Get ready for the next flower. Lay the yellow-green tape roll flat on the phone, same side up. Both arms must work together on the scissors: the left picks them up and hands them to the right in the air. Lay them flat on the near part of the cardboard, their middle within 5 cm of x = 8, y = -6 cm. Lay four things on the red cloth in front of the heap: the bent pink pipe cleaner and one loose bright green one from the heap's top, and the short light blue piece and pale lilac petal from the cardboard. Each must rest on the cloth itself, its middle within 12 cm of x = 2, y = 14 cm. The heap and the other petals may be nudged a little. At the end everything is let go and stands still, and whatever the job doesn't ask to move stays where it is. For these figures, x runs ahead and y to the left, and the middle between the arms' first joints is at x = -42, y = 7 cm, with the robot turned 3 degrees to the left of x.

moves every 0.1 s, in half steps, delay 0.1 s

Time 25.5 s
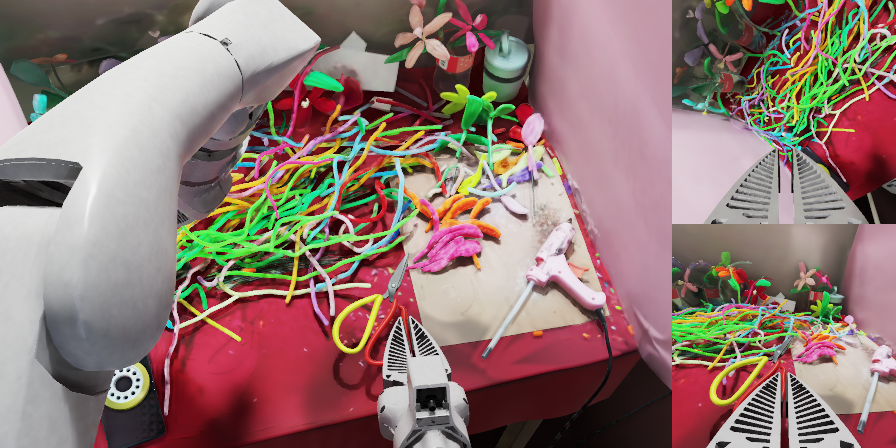C558 R530744366496544590600500504005e578713222 L449708383466592519578539450016e475589298

R617528526485536506495e410488491
R585540515487528504495
R555544510489520502495
R530538505496510501495
R509526506e481492493
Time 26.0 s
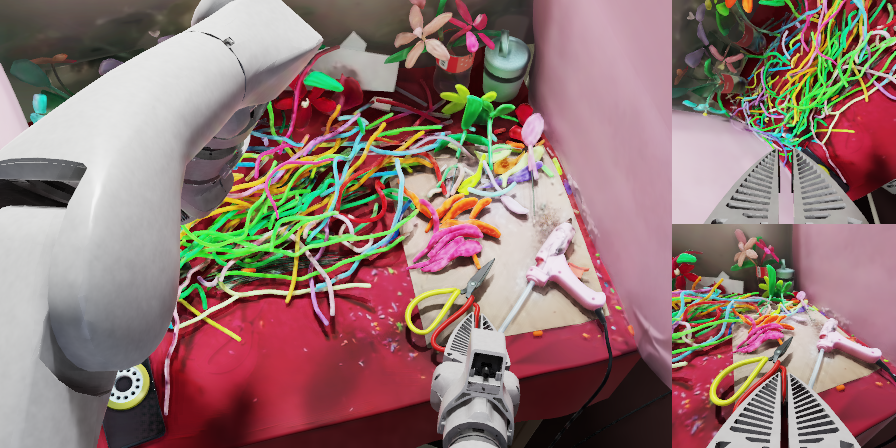C558 R549753370514552584599502483005e565712221 L449708383466592519578539450016e475589298

R502518502e481490491
R503514496
R506506499500502500514 Le509498495
R506502501500500500513 Le509498495
R506500501500500500511 L504500499
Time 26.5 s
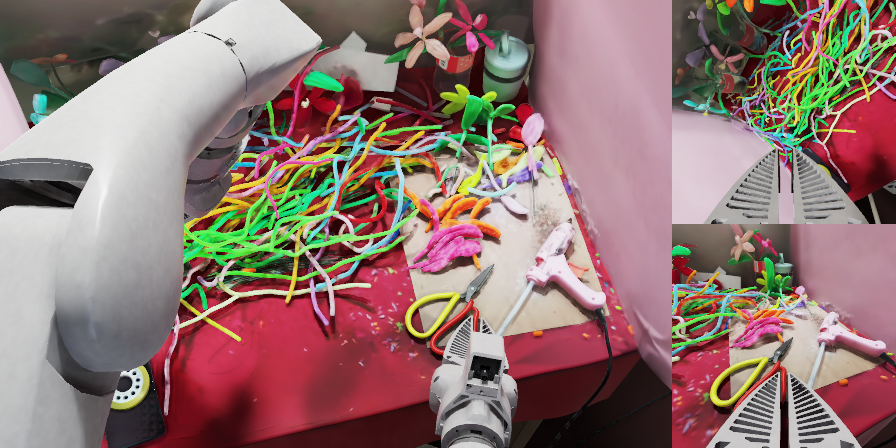C558 R549756371513552584599502483011e563711220 L448708384466592520577539451016e476589298

R506500501 L503502496
R504500499
hold
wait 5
R501482504500498500500
R503464509502494500500
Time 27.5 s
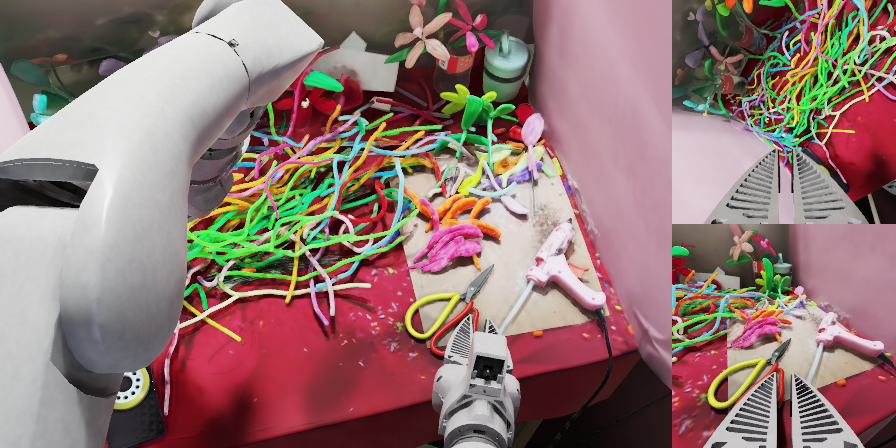C558 R550755371513552584599502483017e564712221 L449708383466592519578539451016e476589298

R508448536506482501500
R514442559508470499500
R523446587504480499500
R526458606498494500500
R524470610492514513500
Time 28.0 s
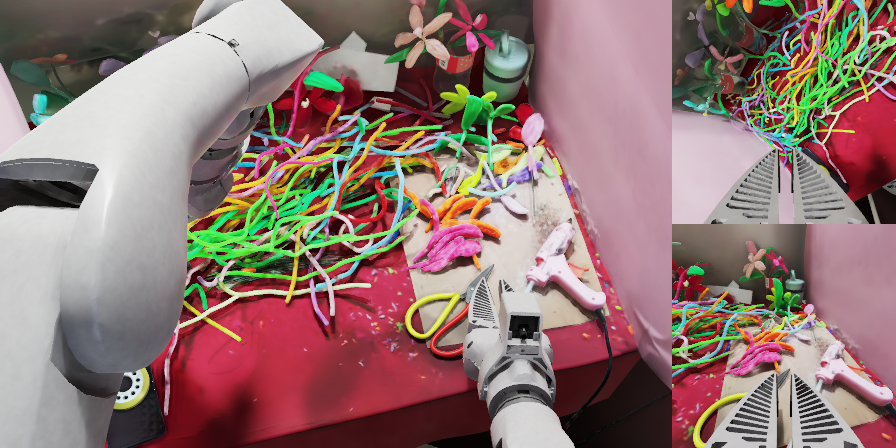C558 R554746383501551586600502497017e568716231 L449708383466592519578539451016e476589298

R520482605490528523500
R511490587491534531500
R504496572492536533500
R500498559493534531500e431466579
R497496554495532532500e451468573
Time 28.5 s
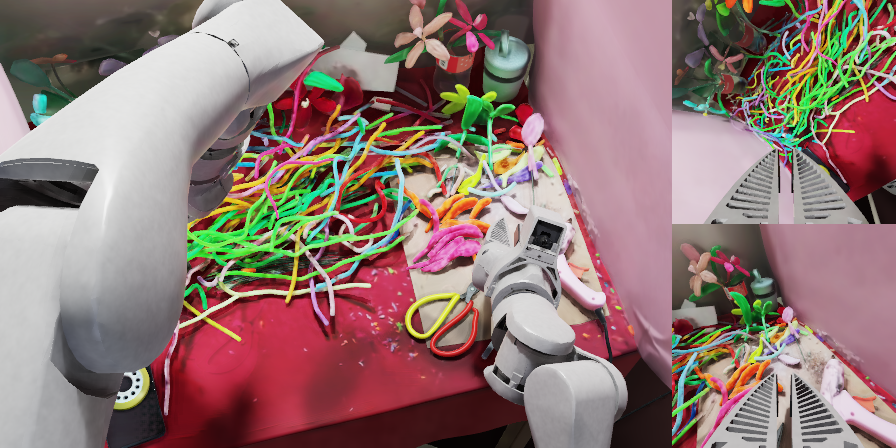C558 R561746405511561578592524468017e546713260 L449708383466592519578539451016e476589298

R509494544498526522500
R500494533499518518500
R497494518498510510500
R494492509
R497494506e506504503
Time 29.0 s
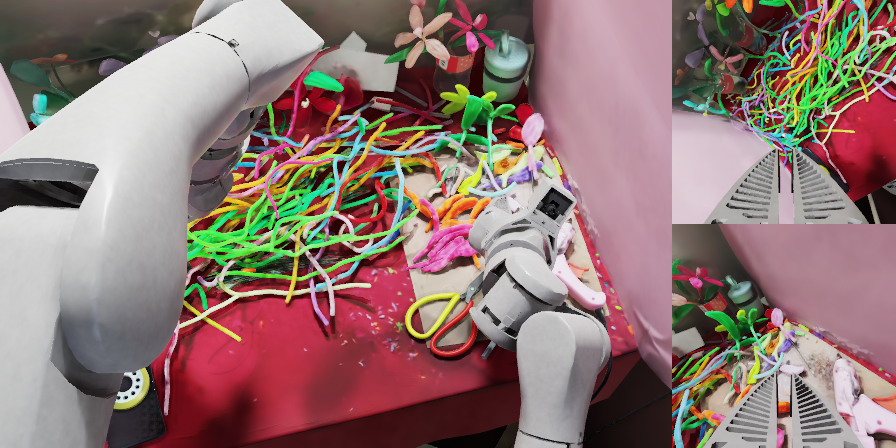C558 R563746410514565575583533455017e539708269 L449708383466592519578539451016e476589298

R499496504e508504501
R499496504
R497496504
R498498502
hold
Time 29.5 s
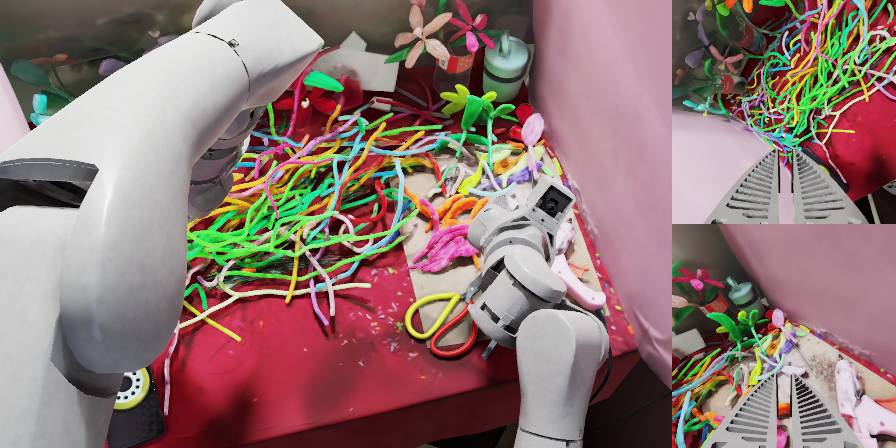C558 R563746411515564575583533455017e540709270 L449708383466592519578539451016e476589298

hold
hold
hold
R507508517501508504500
R514516535503516509500
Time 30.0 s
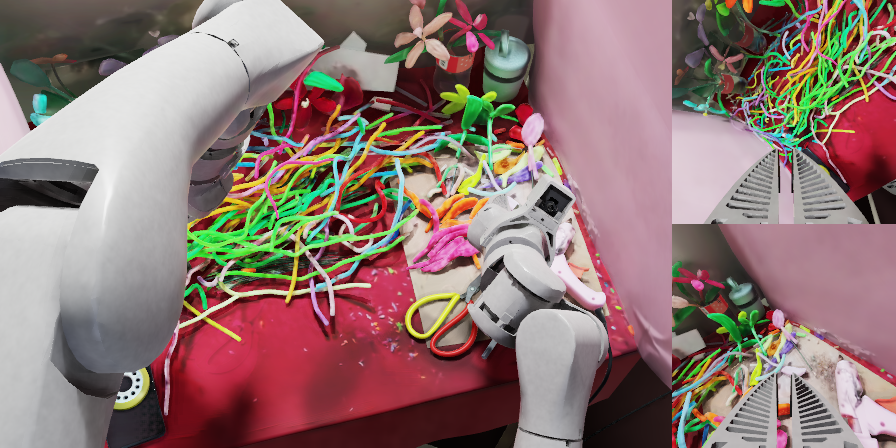C558 R563746412515564575582535454017e539708271 L449708383466592519578539451016e476589298

R522520550504524511500
R523520557504528513500
R515518551504522511500e509494540
R511516542505516509500e521502534
R515518529502510502500
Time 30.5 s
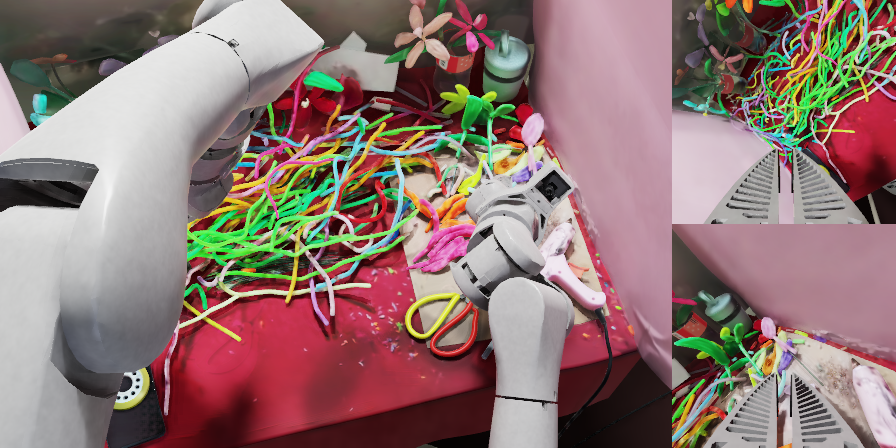C558 R567752423523564573568543441017e539706278 L449708383466592519578539451016e476589298

R507518519
R505510509
R506502503e512506502
R506498503502502500483e512508500
R504500501500500500483
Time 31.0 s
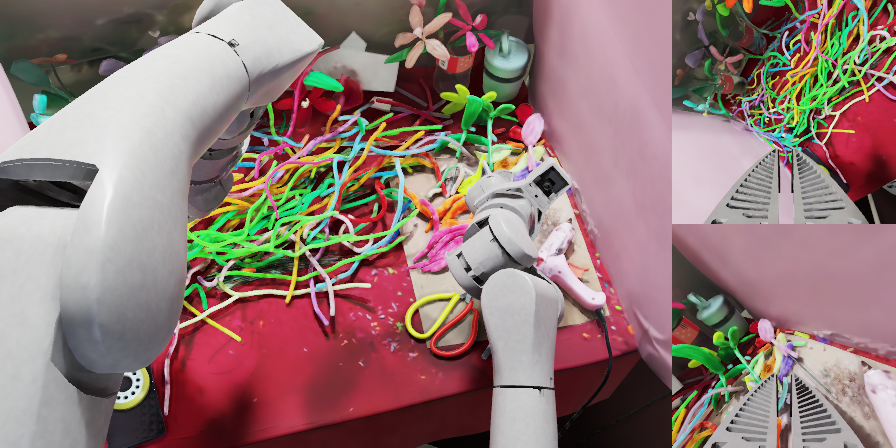C558 R568754426524564573566544439004e541706281 L449708383466592519578539451016e476589298

R505504497
R503504496
R503504496
R502492498
R502478498
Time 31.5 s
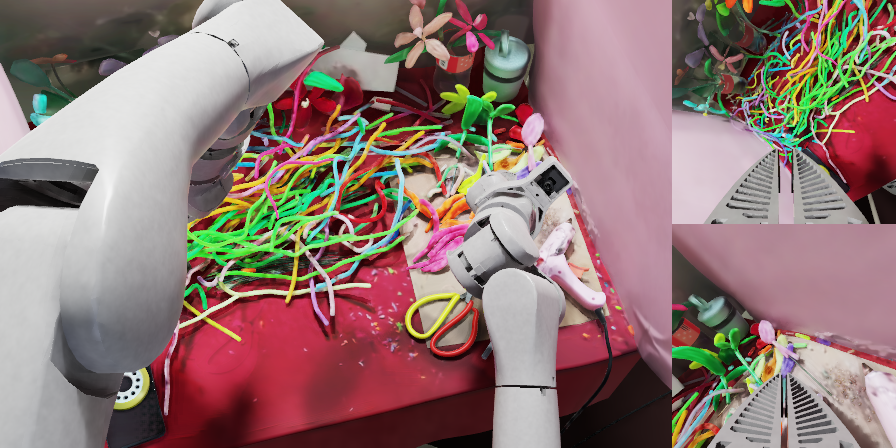C558 R568754425524564573567543439004e541706282 L449708383466592519578539451016e476589298

R500460500
R497446504
R497462506
R497482508
R499492506
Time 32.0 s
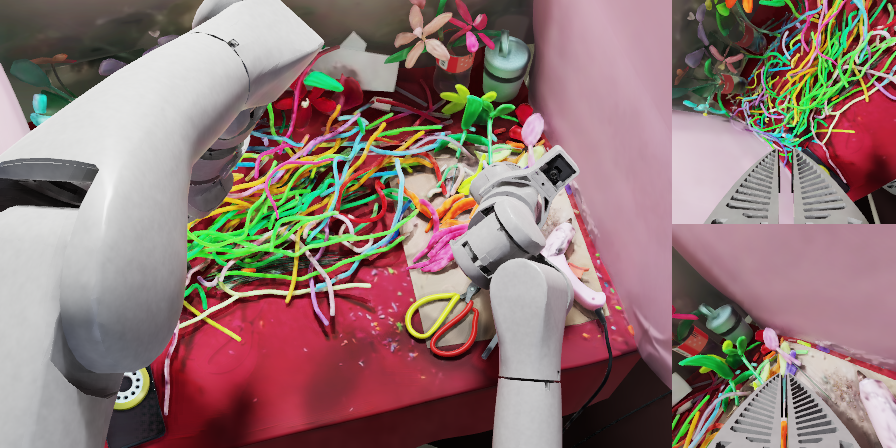C558 R568747425525564572567543439004e540705282 L449708383466592519578539451016e476589298

R499494504
R497494504
R497494504
R500496502
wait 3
R492490490506492499496
R481484479511484498496
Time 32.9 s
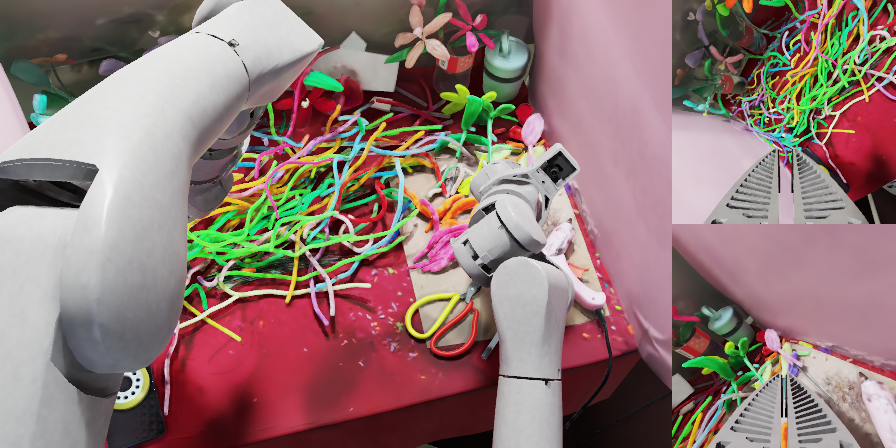C558 R568745425523563574567545441004e542707279 L449708383466592519578539451016e476589298

R465486453515472494496
R456484438517464495496
R446494414515458496496
R436500400511456496496e585544385
R430510390505458497496e583532393
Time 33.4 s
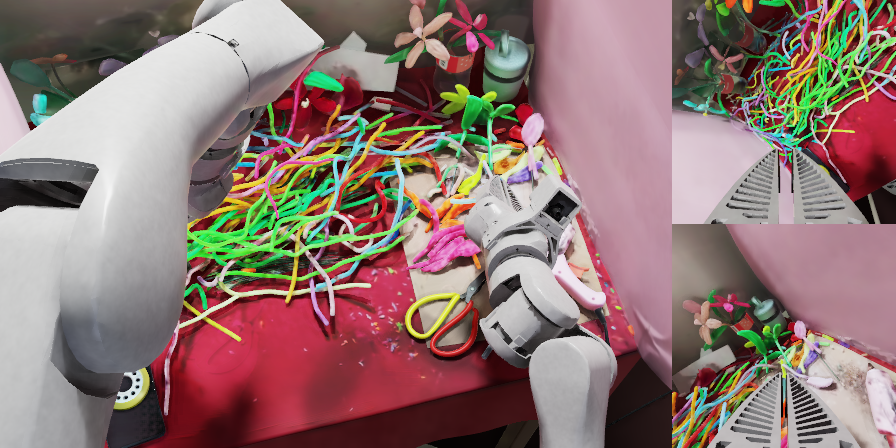C558 R554739411498550586582550473004e553715260 L449708383466592519578539451016e476589298

R431516393503462496496
R427518392503462496496
R425520392500462498496
R425522392498464498496
R423520391498466498496
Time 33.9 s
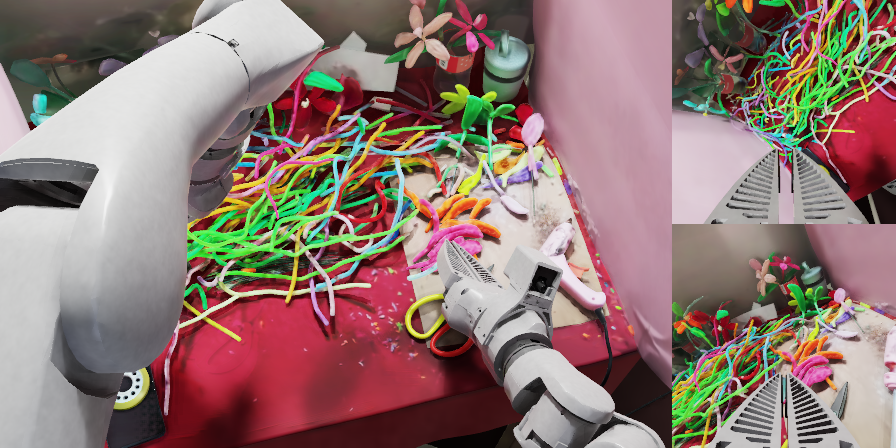C558 R537740389473548583587549500004e568719240 L449708383466592519578539451016e476589298

R423528391494472497497
R425534394490478496497
R435538406489488494497
R446542416487494494497
R468540448483498491497
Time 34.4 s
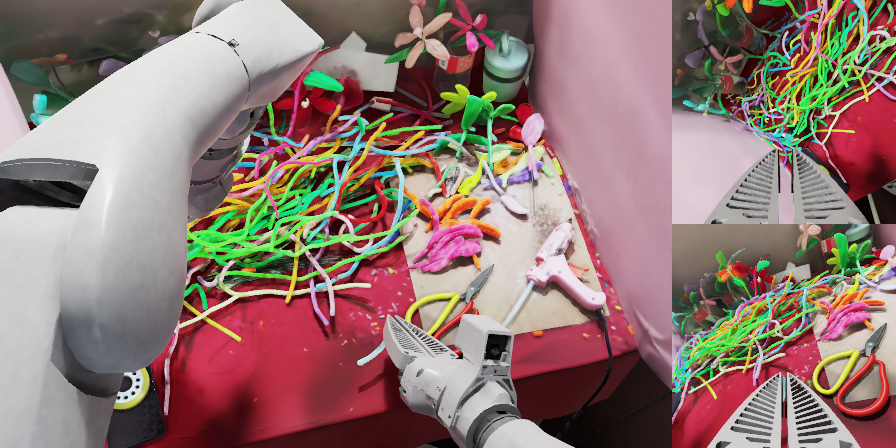C558 R518746365459554574587547514004e574716226 L449708383466592519578539451016e476589298

R488540474480498488497
R491526494487498494497
R495522503494500499497
R500518502
R500512502
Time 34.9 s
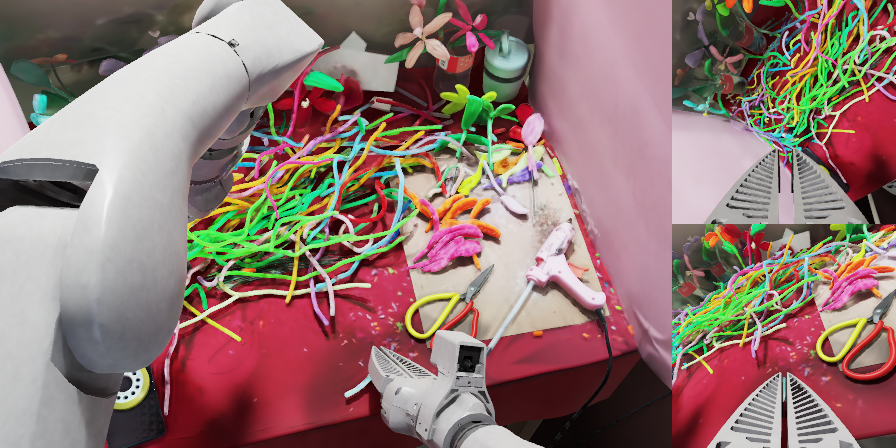C558 R515754359462564567590543510003e568715228 L449708383466592519578539451016e476589298

R502504502500502500515
R502504500500502500515
R502504500500500500512e508502499
R500504498e510502502
R500504498
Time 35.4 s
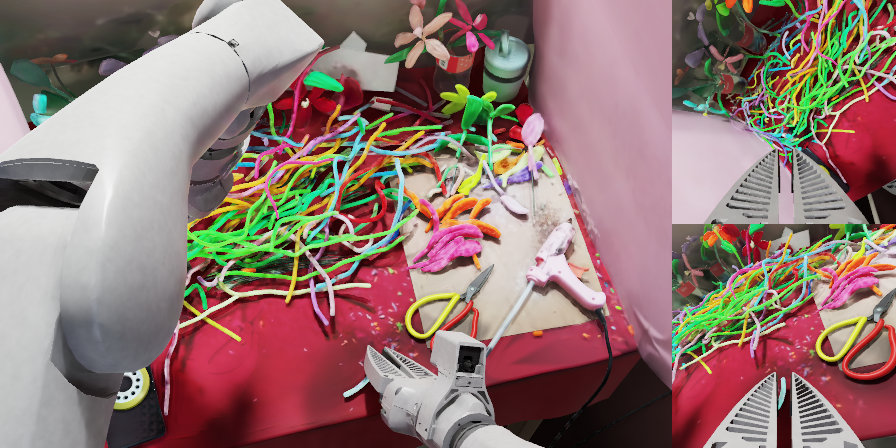C558 R515755360462564567589544510016e568715228 L449708383466592519578539451016e476589298

hold
hold
R503480505502500500500
R506456511504500503500
R522426536515500509500
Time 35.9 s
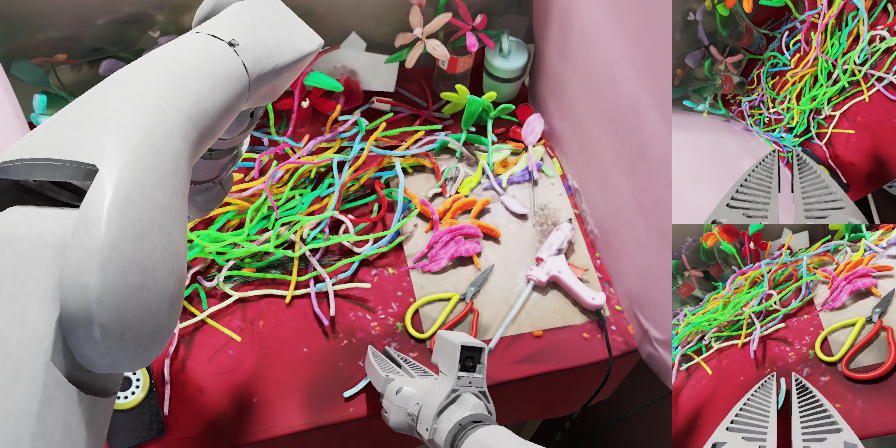C558 R516752360461563567589544510016e570716228 L449708383466592519578539451016e476589298

R533408554524500512500
R532418550523500510500
R524436537519498509500
R513464520511498506500e528504505
R503488505
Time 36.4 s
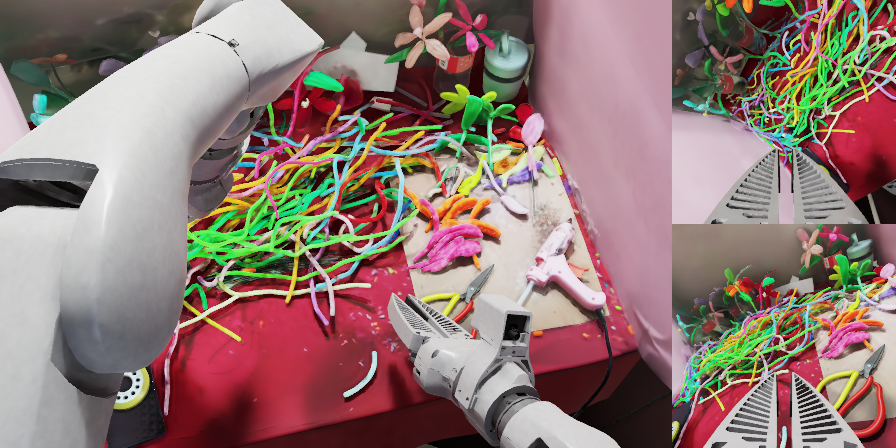C558 R522736370457549576586549517016e574717231 L449708383466592519578539451016e476589298

R498496500
hold
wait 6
R503502507501500496500e499502506
R514508527506498489500e502506523
R527518553512494480500e509512544
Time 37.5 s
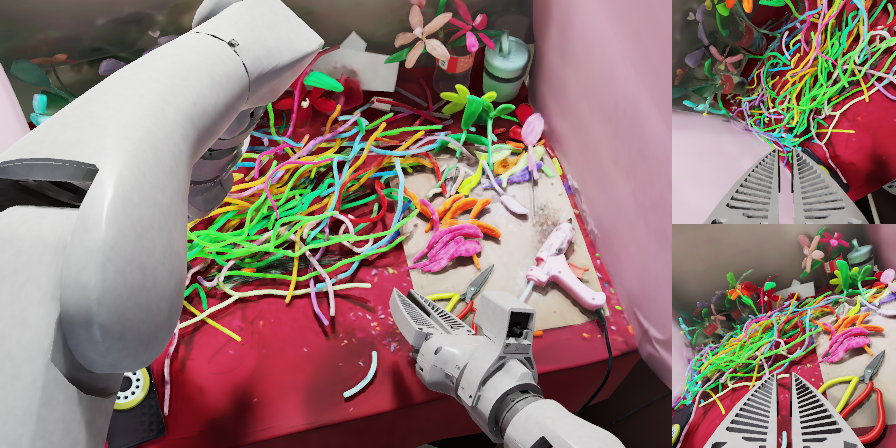C558 R524735373458548577587546518016e576718234 L449708383466592519578539451016e476589298

R540524576513490472500e515516566
R561528596514490464500e518516584
R577524607513490460500e521512593
R591520609511494459500e519508599
R605512609509496461500e520502597
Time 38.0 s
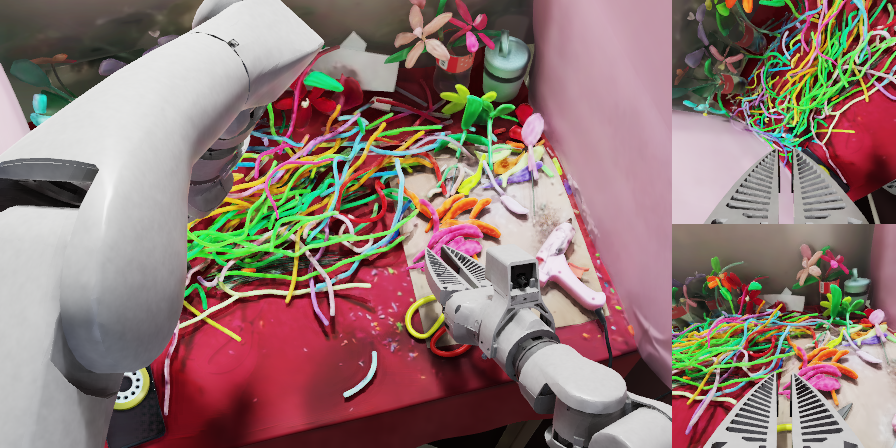C558 R539741395468551580595514529016e580720251 L449708383466592519578539451016e476589298

R609506600504498464500e519496593
R603498585501502470500e516492582
R584492563500504478500e513492563
R556494538500504488500e508494538
R526498517e503498517
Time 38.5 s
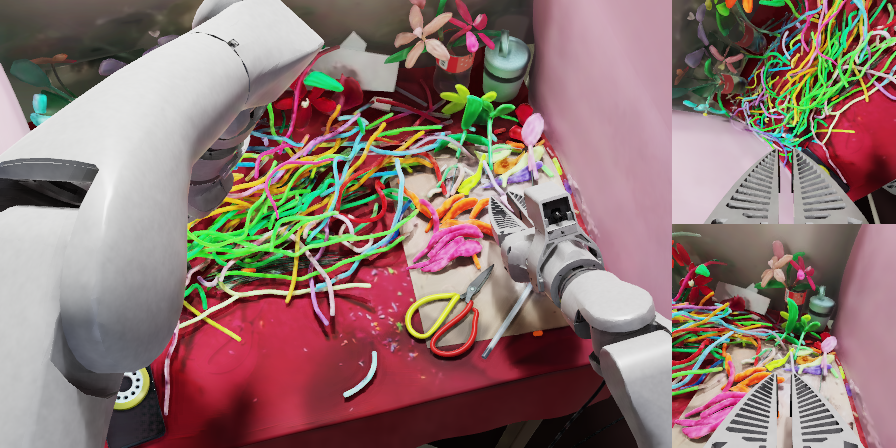C558 R559741413480555581595492529016e583720267 L449708383466592519578539451016e476589298

R509502506
R506500503
R506500501
R506502501
R506502501
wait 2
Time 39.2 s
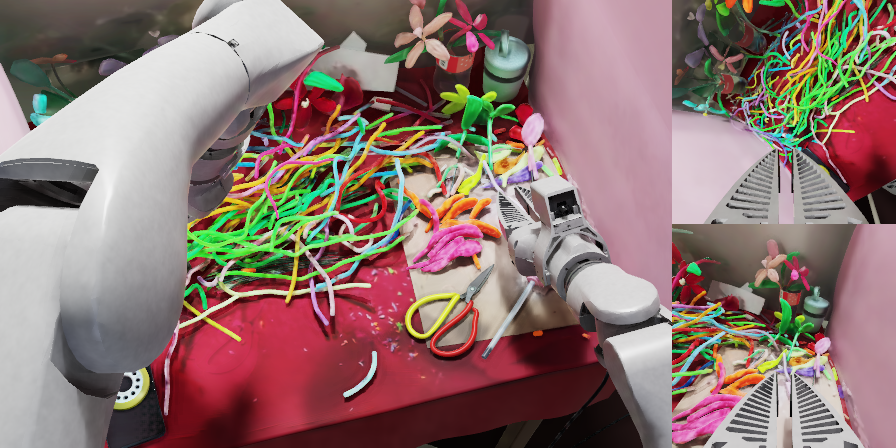C558 R561741414481555581596491528016e584719269 L449708383466592519578539451016e476589298

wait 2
R497510516
R494518534
R485522550
R484524558502502500500
R482526560
R482526558
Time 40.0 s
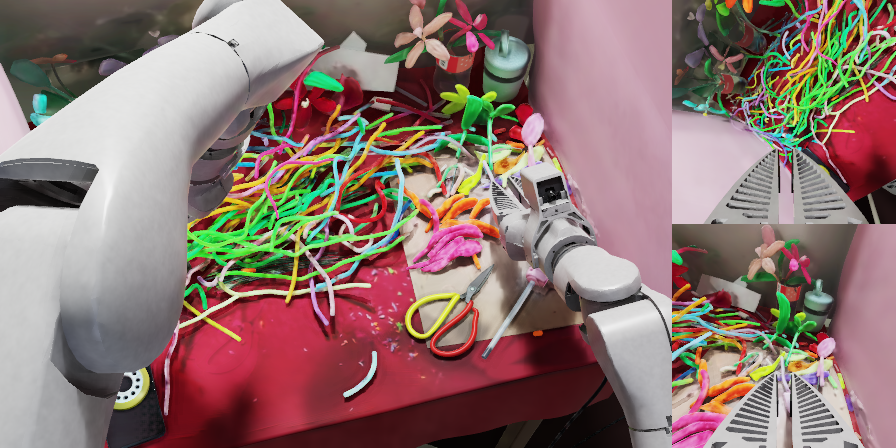C558 R560748423482556581596491527016e581718275 L449708383466592519578539451016e476589298

R488520545502502500496
R493514529
R493514517
R496516513
R495510507
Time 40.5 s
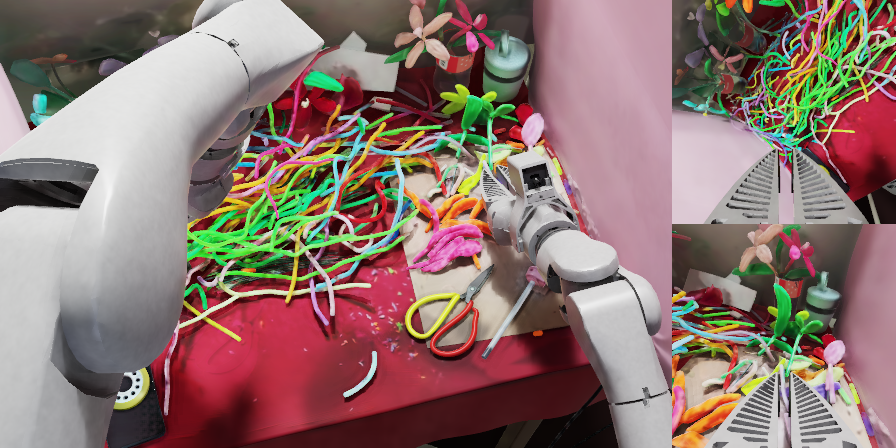C558 R559754432483556581596492526013e579717280 L449708383466592519578539451016e476589298

R495502503
R494500499500500500487
R494500499500500500487
R494502499
R496500499
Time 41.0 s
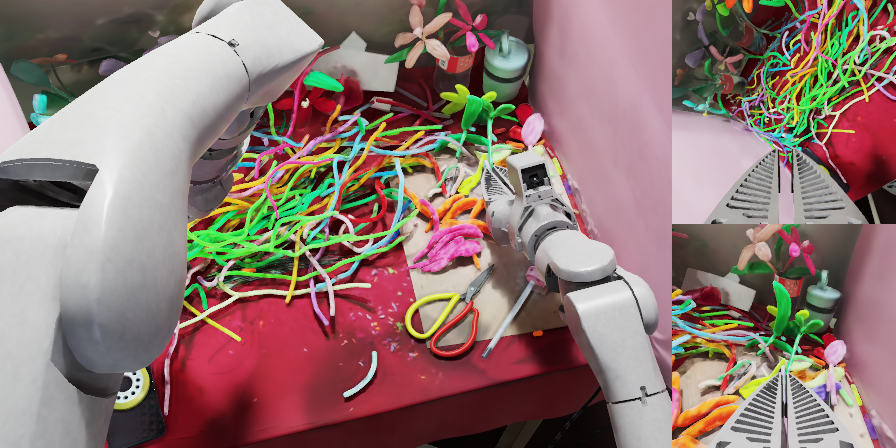C558 R559754432483555582596491526004e578717280 L449708383466592519578539451016e476589298

hold
R496488499
R496474499
R500458502
R502450502
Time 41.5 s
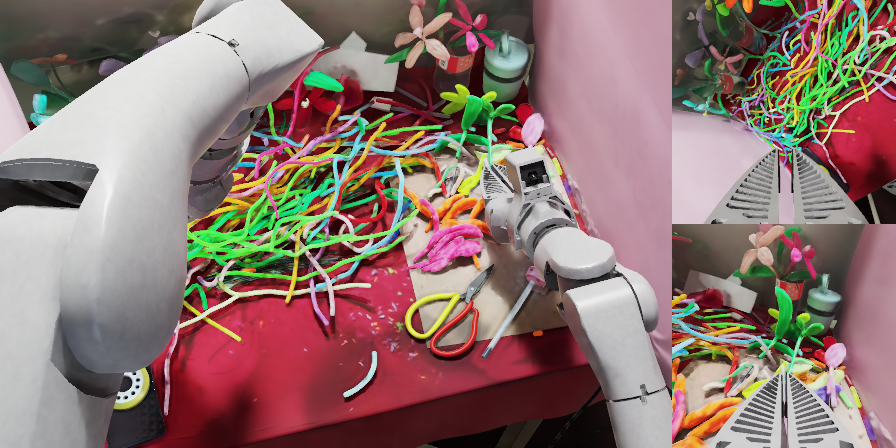C558 R558751432483556581596491526004e578716281 L449708383466592519578539451016e476589298

R504466503
R504486503
R504496501
R504496501
R502496500
R502496500
hold
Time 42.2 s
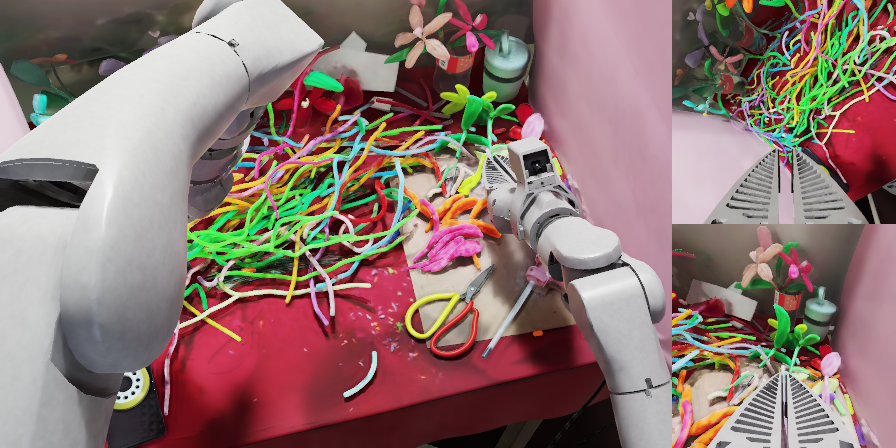C558 R558747432483555581596491526004e579716282 L449708383466592519578539451016e476589298

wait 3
R483488483502494500497
R465478466502490500497
R438476435502484500497
R418474413504480501497
R408488401504480501497
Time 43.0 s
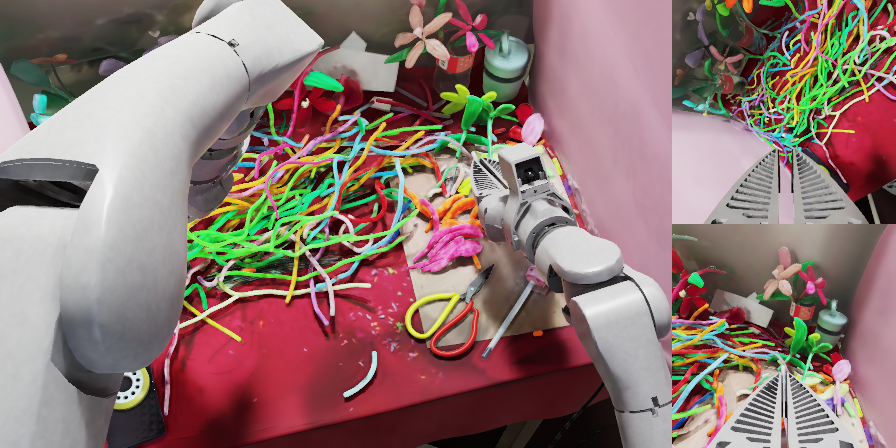C558 R549740424476553582594491533004e580717277 L449708383466592519578539451016e476589298

R403504394502482500497
R405512394500484500497
R408514397500486500497
R410514397500488500497
R408512397500486500497
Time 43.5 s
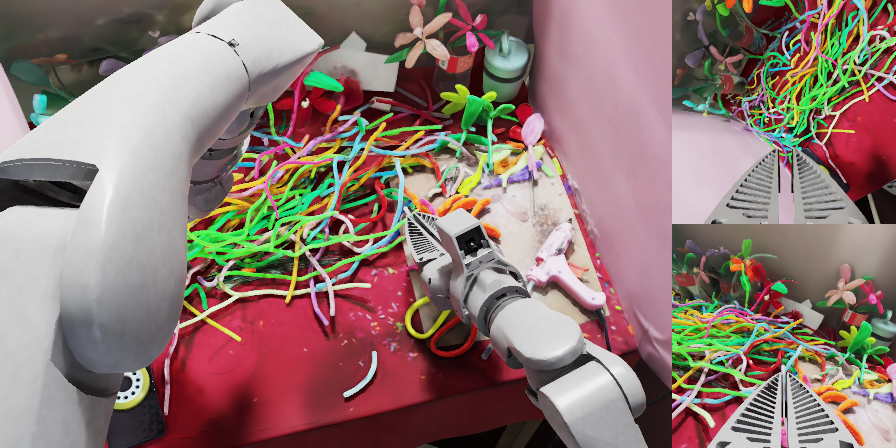C558 R522739397462550578587491548004e580720258 L449708383466592519578539451016e476589298

R408512397500486500497
R408512399500488500497
R408516401500490500497
R409520403498492500497
R411528403494494497497
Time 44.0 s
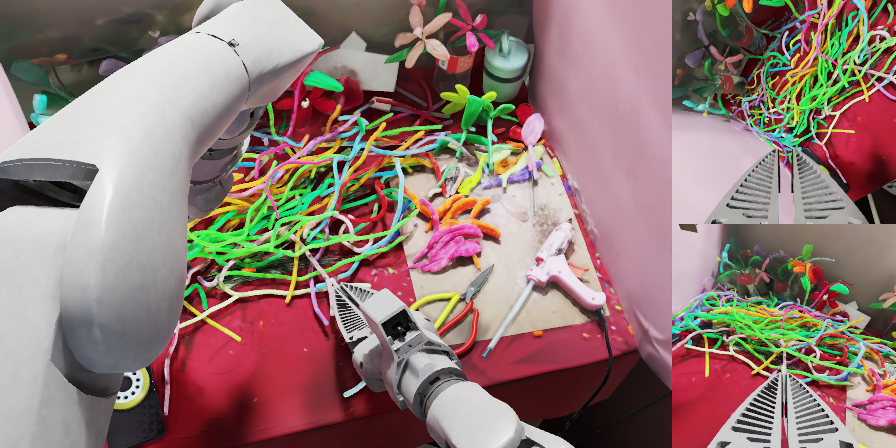C558 R500742374455551573581490557003e578720245 L449708383466592519578539451016e476589298

R413534406492498497497
R434544426492500497497
R451550443494500497497
R476542472
R492538488
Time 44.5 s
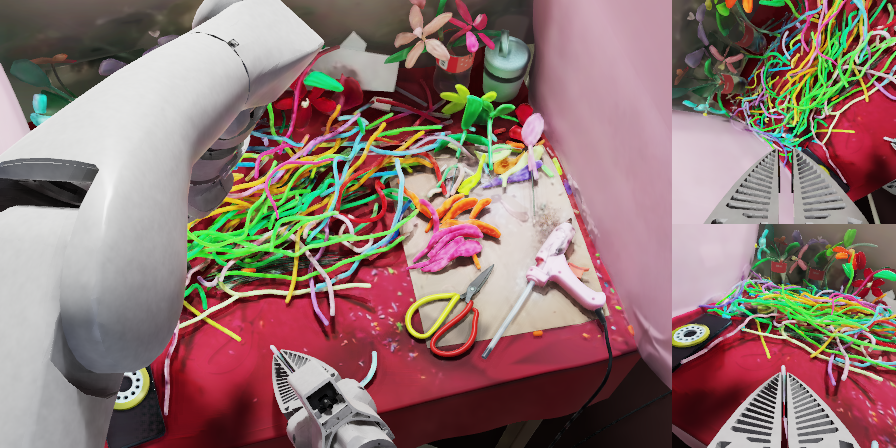C558 R482751355454555570580491560003e572718235 L449708383466592519578539451016e476589298

R502524498
R504516499
R502508500500500500514
R502506500500500500512
R500504498500500500509
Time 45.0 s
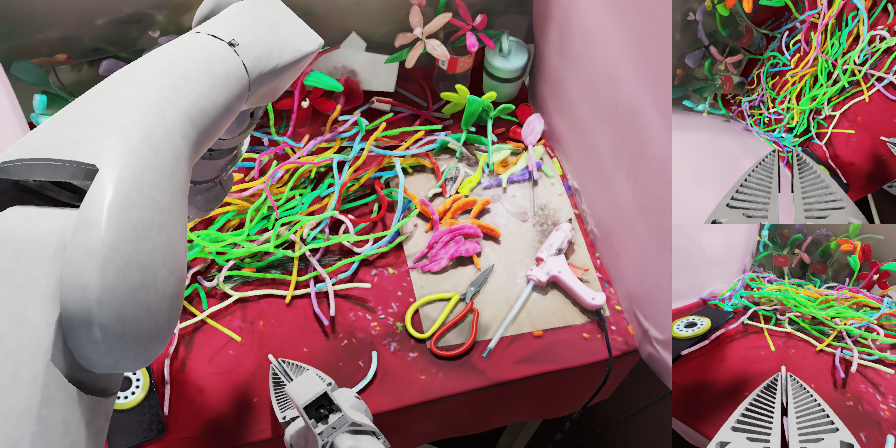C558 R482755355454555570580491560009e573718234 L449708383466592519578539451016e476589298

R498504498
R498504498
R498502498
hold
hold
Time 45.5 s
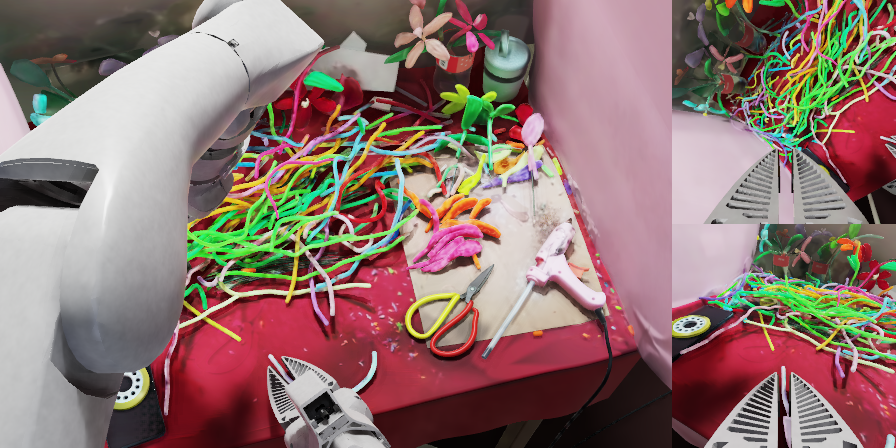C558 R482755355454555570580491560014e573718234 L449708383466592519578539451016e476589298

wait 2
R499480504
R498458510502500502500
R498430544507502509500
R498418571510504514500
R499424601506506511500
R496434617500506510500
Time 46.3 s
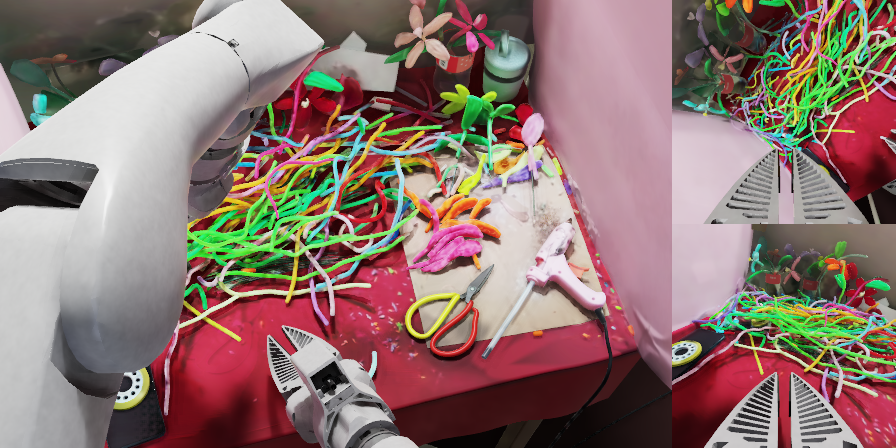C558 R482743364453550572581494558014e569719240 L449708383466592519578539451016e476589298

R498448628497506508500
R494454631495506505500
R493468621493504503500
R493478610493504503500
R497492591494502501500
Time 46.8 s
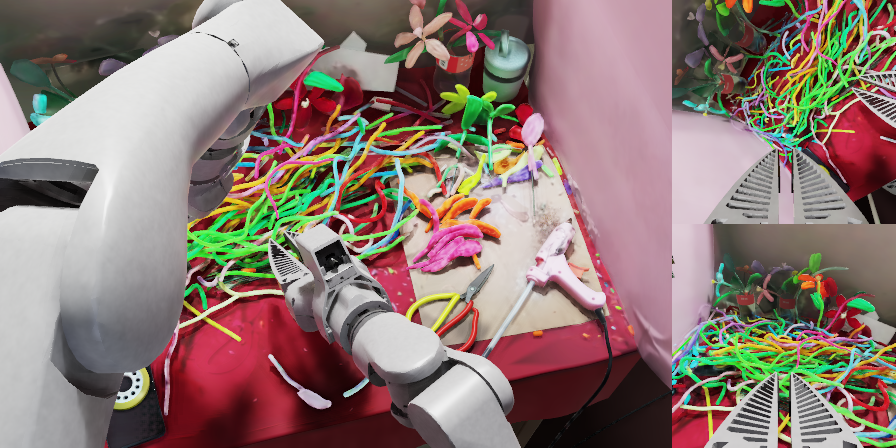C558 R482735397454552572585501553014e556717265 L449708383466592519578539451016e476589298

R496500572494502499500
R497500540
R496494513
R500494502
hold
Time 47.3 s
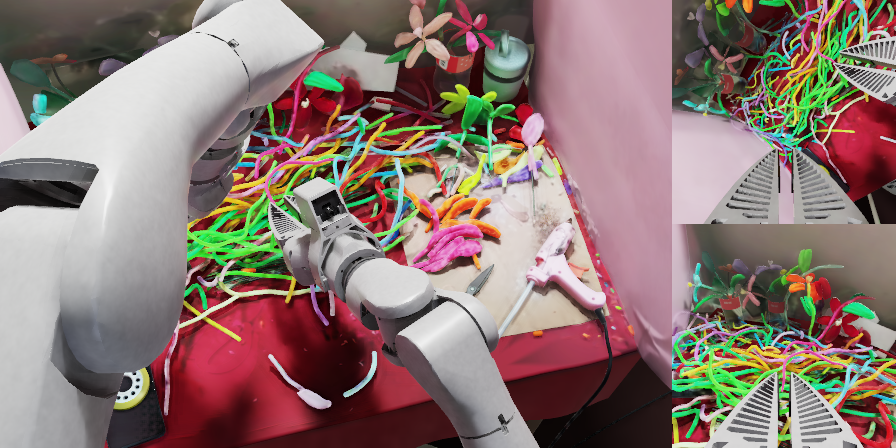C558 R481735406455554571585502552014e551713276 L449708383466592519578539451016e476589298

hold
R500496502
R500496502
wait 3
R491510515
R483522529500498500500
R480526531
R487522528
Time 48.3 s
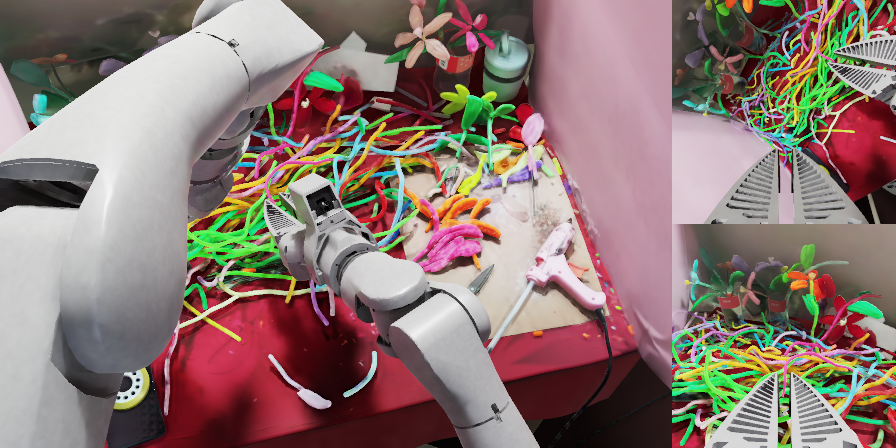C558 R479739409454554570585502553014e551712278 L449708383466592519578539451016e476589298

R491520519
R491518515
R494512509
R495504503
R498500502502500502486
